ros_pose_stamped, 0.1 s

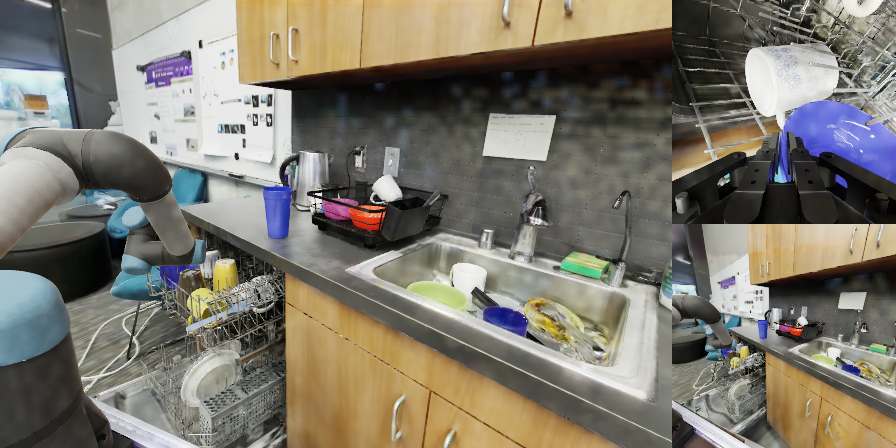R 741 511 556, 73 14 -67, -65 -19 -74, 7. Camera -139 -396 1021, 90 32 -28, 35 -94 4
pose: {position: {x: 0.7413, y: 0.5113, z: 0.5565}, orientation: {x: -0.722, y: 0.561, z: -0.269, w: 0.304}}
gripper: {position: 0.0072}

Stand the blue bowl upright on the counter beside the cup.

pose: {position: {x: 0.7319, y: 0.5100, z: 0.5879}, orientation: {x: -0.722, y: 0.561, z: -0.269, w: 0.302}}
gripper: {position: 0.0003}
